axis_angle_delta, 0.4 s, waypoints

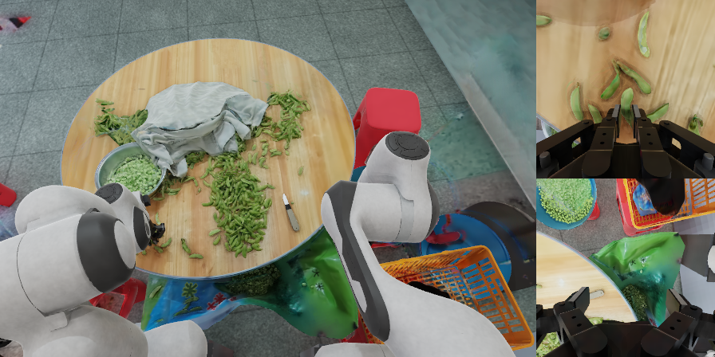R 326 -226 304, 0 1 -100, -100 0 0, 85. L 349 379 39, -1 -1 -100, 33 -95 0, 13. Camera 6 -21 1063, 50 3 -87, 4 -100 -1

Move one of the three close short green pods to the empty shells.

right position: 0.0 0.0 0.0
left position: 0.2 0.2 -1.4; rotation: 0.35 -0.22 0.91 1.8
